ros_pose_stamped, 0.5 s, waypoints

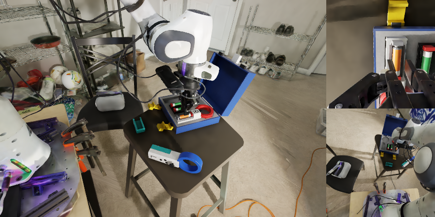R 564 -121 23, 0 0 -100, 18 98 0, 22. Camera 223 -494 441, 41 65 -64, 86 -52 3
pose: {position: {x: 0.5640, y: -0.1208, z: 0.0234}, orientation: {x: 0.092, y: 0.996, z: -0.002, w: 0.001}}
gripper: {position: 0.0218}

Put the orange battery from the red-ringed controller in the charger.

pose: {position: {x: 0.5668, y: -0.1210, z: 0.0035}, orientation: {x: 0.092, y: 0.996, z: -0.002, w: 0.001}}
gripper: {position: 0.0216}
